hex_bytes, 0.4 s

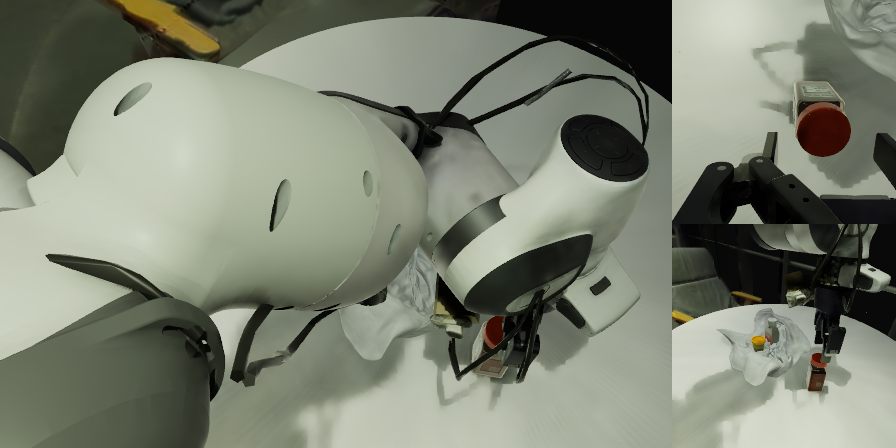R 203 742 310, 0 100 0, 16 0 99, 69. Camera 873, 0 85 52, 100 0 0

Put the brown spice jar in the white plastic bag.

7FA8098D8800800800301
